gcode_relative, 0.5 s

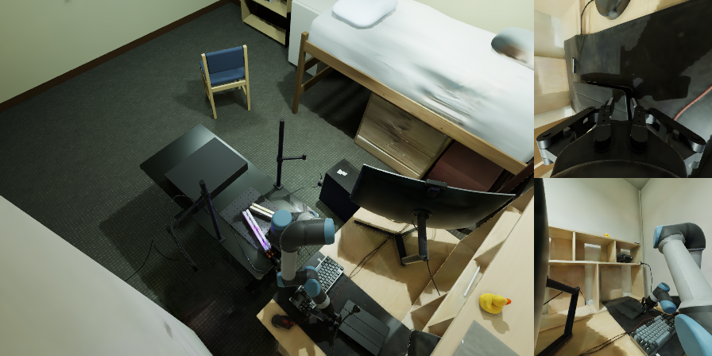R 552 -165 49, 66 5 -75, -75 -6 -66, 33. Camera 489 -639 1871, -38 40 -83, 73 69 0

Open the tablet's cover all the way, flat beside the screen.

G91 G1 X-2.6 Y18.6 Z18.6 A-7.6 B0.2 C8.4 S29.3
